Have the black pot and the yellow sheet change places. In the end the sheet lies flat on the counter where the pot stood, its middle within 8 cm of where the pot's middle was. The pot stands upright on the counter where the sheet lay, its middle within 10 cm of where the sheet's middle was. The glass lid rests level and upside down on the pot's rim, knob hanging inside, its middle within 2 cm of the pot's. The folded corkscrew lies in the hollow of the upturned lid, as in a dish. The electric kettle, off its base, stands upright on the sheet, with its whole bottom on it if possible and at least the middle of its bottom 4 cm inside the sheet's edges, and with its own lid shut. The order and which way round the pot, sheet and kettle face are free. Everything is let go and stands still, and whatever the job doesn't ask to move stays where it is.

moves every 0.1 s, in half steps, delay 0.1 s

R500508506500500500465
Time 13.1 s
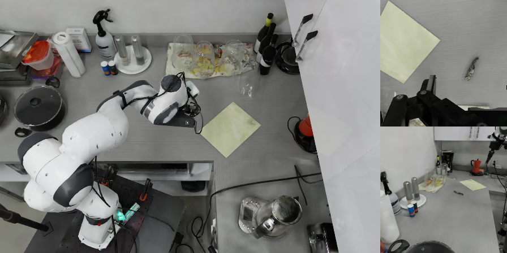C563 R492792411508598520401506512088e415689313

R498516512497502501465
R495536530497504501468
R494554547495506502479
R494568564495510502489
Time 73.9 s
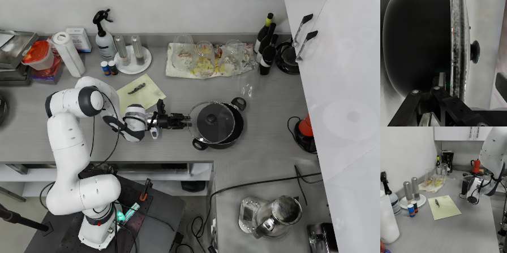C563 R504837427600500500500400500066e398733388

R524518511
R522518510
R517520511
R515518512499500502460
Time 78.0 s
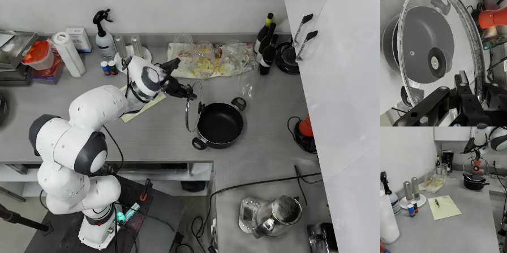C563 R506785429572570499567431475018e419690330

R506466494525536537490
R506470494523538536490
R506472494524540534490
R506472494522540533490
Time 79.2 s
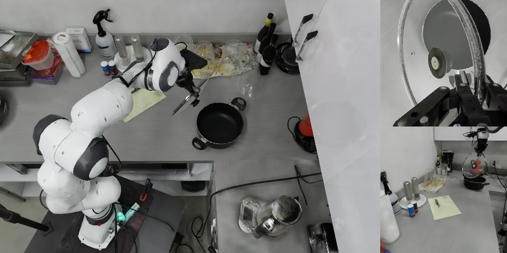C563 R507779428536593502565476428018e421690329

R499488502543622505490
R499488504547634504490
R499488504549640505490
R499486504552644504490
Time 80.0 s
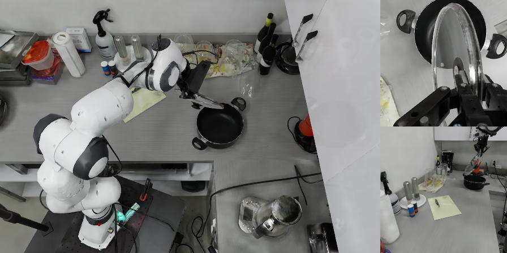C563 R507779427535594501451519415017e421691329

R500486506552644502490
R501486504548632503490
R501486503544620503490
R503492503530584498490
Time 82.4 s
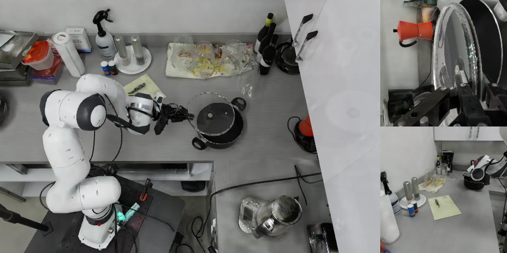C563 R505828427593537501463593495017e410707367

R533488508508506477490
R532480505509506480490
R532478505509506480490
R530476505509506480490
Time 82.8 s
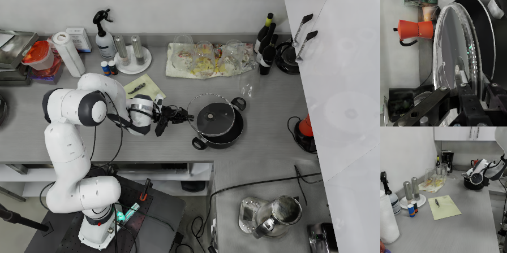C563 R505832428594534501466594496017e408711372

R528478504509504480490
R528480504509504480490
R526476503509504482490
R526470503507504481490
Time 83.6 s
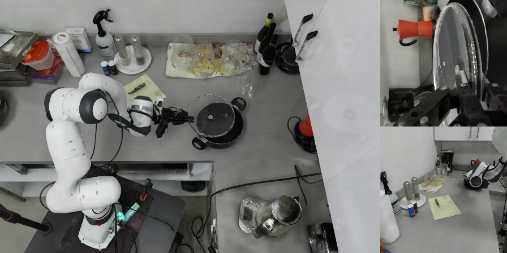C563 R506835428595532501468595496017e408714375

R523466502507504486490
R515478499504502489490
R510488497502502494490
R503496497
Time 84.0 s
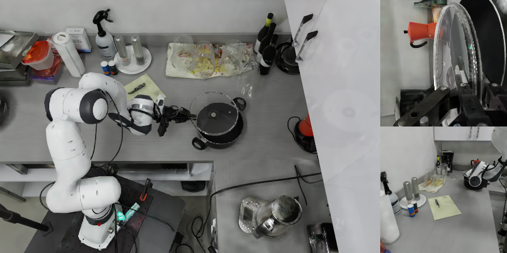C563 R509830428596526500474596500017e408714375

hold
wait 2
R500506494
R500510489
R501524475
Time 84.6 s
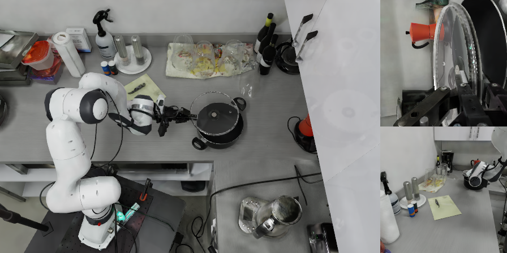C563 R509830428597526500474597500017e408714376

R501534462
R500542460
R498546459
R496544471
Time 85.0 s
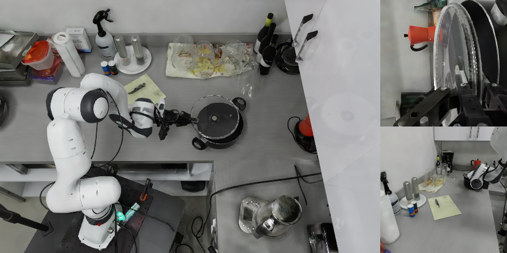C563 R510834424597525500475597500017e408716377

R496542482
R495534490
R498526495
R499516497
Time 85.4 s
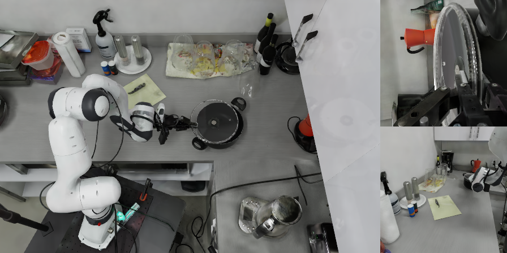C563 R509840422597525500475597500017e407719380

R500510500
R501506498501500503528
R501506498501500503528
R501506498499500502528
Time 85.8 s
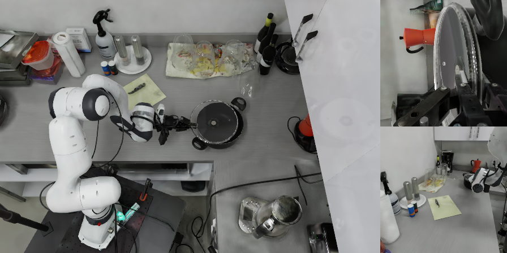C563 R509840422597524500476597500022e407720381

R498514495498500506518
R496516492498500506508
R495516492498500506500
R494516494498498506500
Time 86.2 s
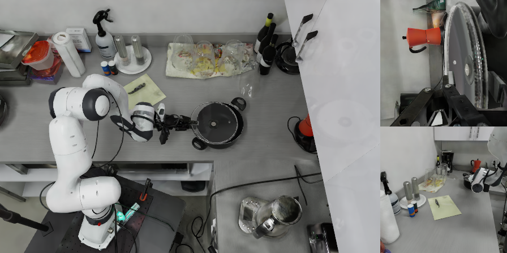C563 R510839422597523500477597501045e407720381

R494514494498498506500
R494512494
R496506494
hold
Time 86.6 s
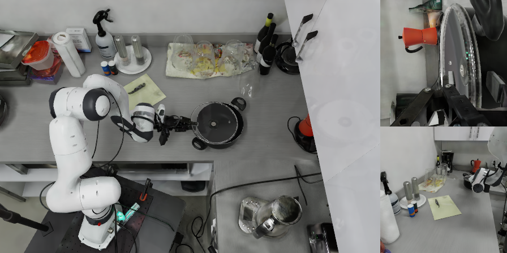C563 R509841422597525500475597500045e408720381

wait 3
R487496502
R474494501
R451488501
R430482498
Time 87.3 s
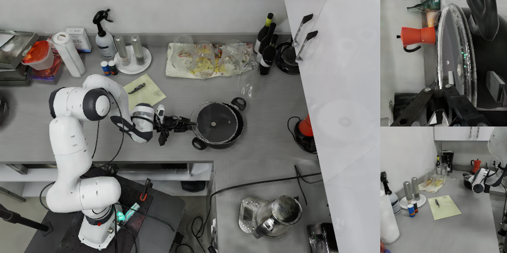C563 R508842422597526501474597499045e407720381

R427474495
R431470490501506498500
R453468500501506498460
R472466511501506498460
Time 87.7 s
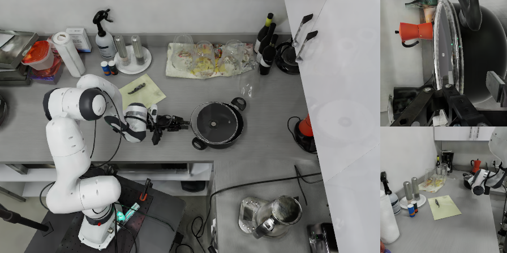C563 R499842424596527503473596500043e404718379

R488464521499506497460
R494464530497508497470
R504470525497508497480
R514478516497506497490
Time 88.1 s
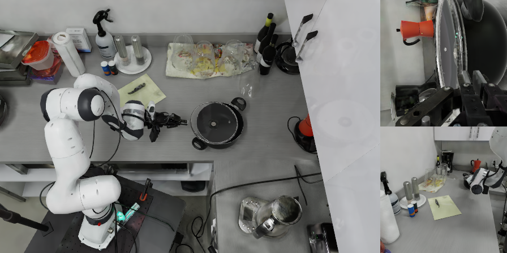C563 R497840427596527503473596501006e404717378

R526486503495506496500
R537494497495506496500
R546500497495506496500
R546506502495504496500
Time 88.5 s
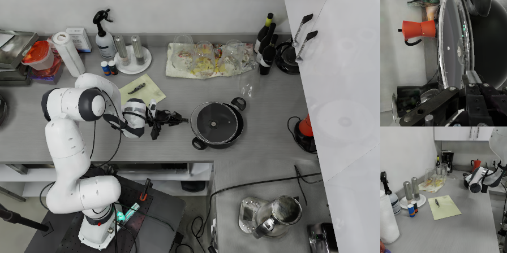C563 R499838428596527502473596502000e404717378

R536508507
R533510508
R529510508
R529512508
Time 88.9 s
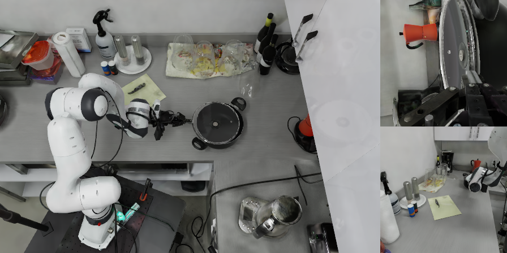C563 R504839427597526500474597502000e406718379

R528512510
R529514508
R529514508
R524514509
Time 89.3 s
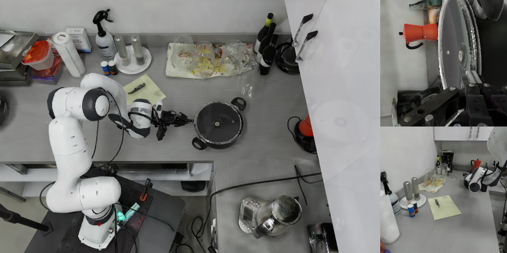C563 R506839427597525500475597501000e407719380

R518512509
R514510507
R510510508
R510510508
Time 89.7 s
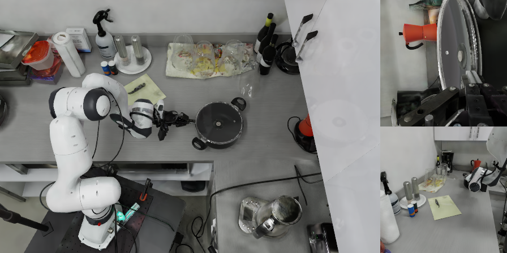C563 R508840427597525500475597501000e408720381

R509510505
R507508505
R501506503
R497506501
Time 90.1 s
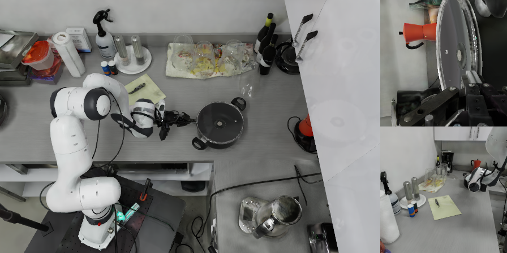C563 R509840428597525500475597501000e408721382

R496504501
R496504499
R496504499
R496504499
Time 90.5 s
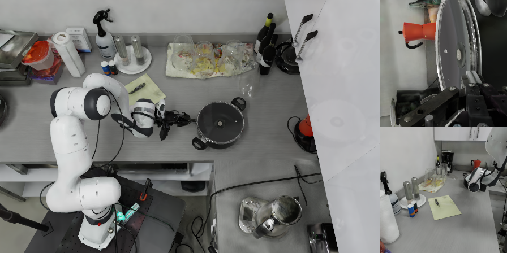C563 R510840428597525500475597500000e408722382

R479494499
R462484499
R446474497
R434464493
R439454493503504503540
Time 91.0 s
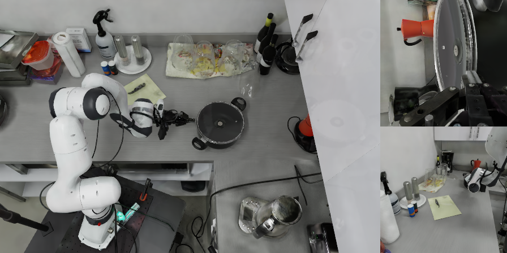C563 R506841430597526502474597499000e406721382

R450446492506508506540
R450440503512510515540
R444440514515514523539
R430450528521514531530
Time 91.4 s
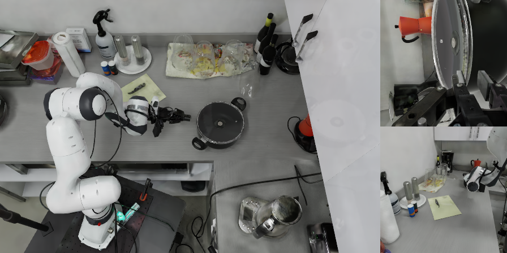C563 R500839433596530503470596502028e404718379

R421460537523516536520
R434466529519514530510
R437480532519514530500
R436492536518516532500
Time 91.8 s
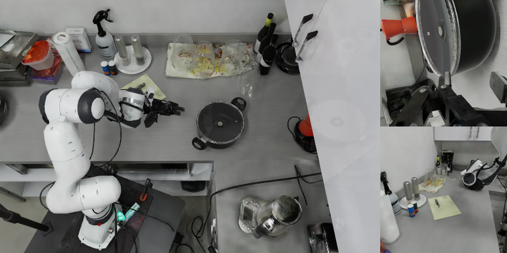C563 R490836440590544502456589513053e405712374

R443498533517516530500
R439498539516518531500
R436500543516518533500
R442498536515516529500
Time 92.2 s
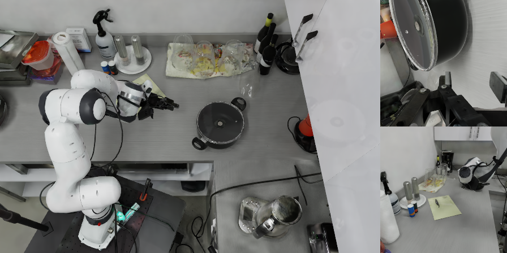C563 R481838448582557502444580523053e407711373

R440500542514518531500
R436504543514520533500
R442502536511518529500
R440506542511518529500
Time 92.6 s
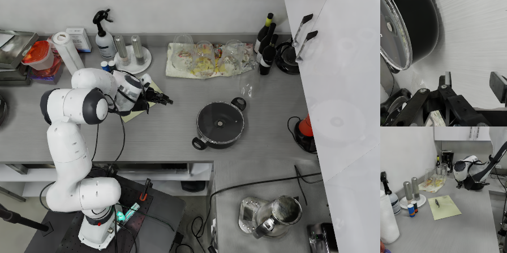C563 R472840456572569502434567534053e408711373

R437512545512520532500
R441514538509520529500
R439518544509520529500
R436522547508522531500
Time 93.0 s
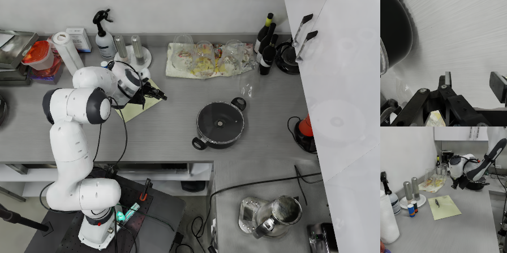C563 R463841463561579502428554543053e410713374

R440520542506520530500
R437522545505522532500
R434522548505522534500
R440520542504520529500
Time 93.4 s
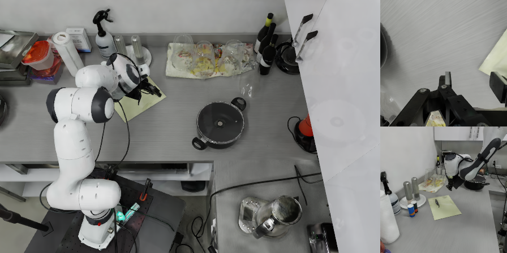C563 R454844471548587502425540553053e412715377

R436522547502522530500
R430524547501524532500
R434522540500522530500
R432522541497522531500
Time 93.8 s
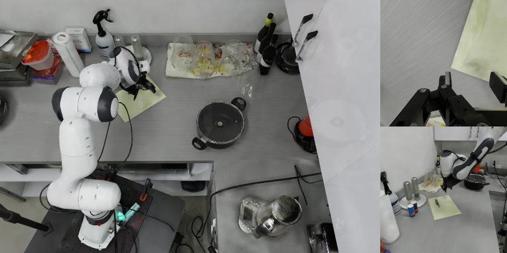C563 R446847480535594504425525561053e414720380

R427524544496524535500
R431520537495522532500
R431524537493520531500
R435526534492520529500
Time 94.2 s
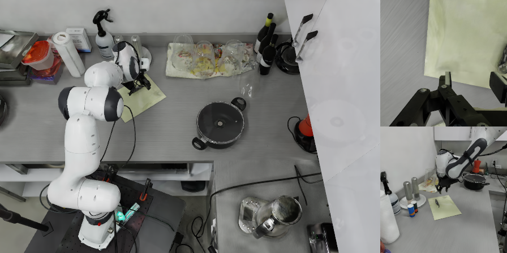C563 R438850488521598504429512569053e416725384

R436526530492518529500
R446520521492514523500
R451520512491512520500
R456520505489510517500
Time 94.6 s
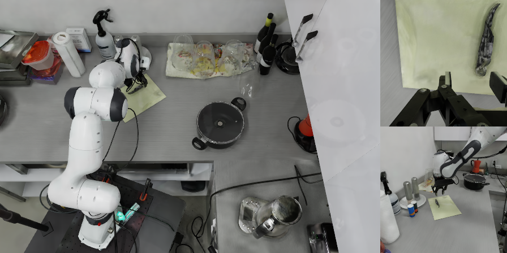C563 R432853495511599504434504575053e418731387

R457518501490508516500
R460516498490508516500
R461514496491506514500
R467510492490506511500
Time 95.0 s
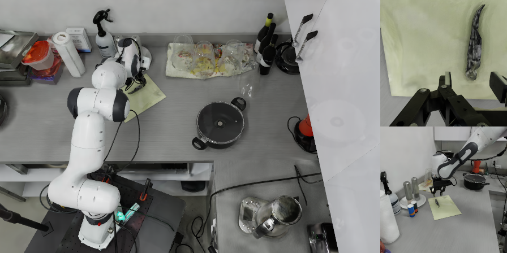C563 R429856498506600504436501577053e419735389

R468510488490504511500
R469512487490504511500
R469514485490504511500
R472510483488504509500
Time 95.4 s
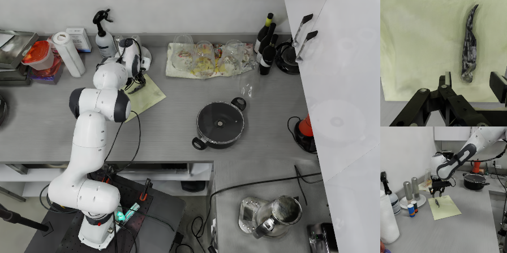C563 R428858499504600504437499577053e419738390

R473506482489502507500
R473502482489502507500
R473498480489502507500
R473496480489502507500
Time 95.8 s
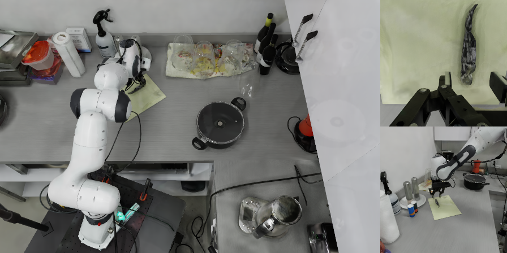C563 R428859500503600504437499578053e420739391

R474496478489502507500
R477498481492502505500
R484498486494500504500
R493498489
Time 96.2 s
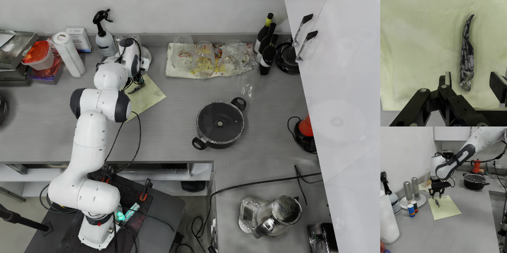C563 R425859498501600501438500578053e419739391

R498496493
R501496496
R501496496
R501496498
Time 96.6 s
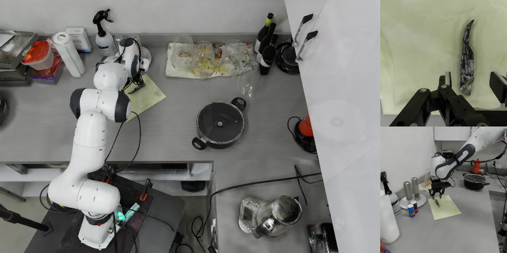C563 R424859497500600499438500578053e419739391

R501496498
R503496499
R501496496
R501498496
R501498496
R501500496
R501500496
R501502496
R501502496
R501500496
hold
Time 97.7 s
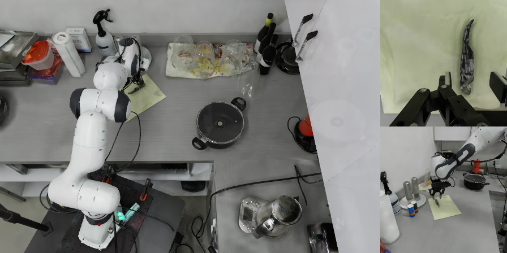C563 R424859497500600499438500578053e419739391

hold
hold
hold
hold
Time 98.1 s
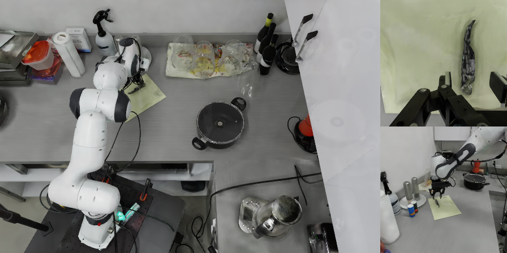C563 R424859497500600499438501578053e419738390

hold
R498510499
R496518499500498500500
R494532498500496500500
R496538501
R494540504503494499500
R496542511
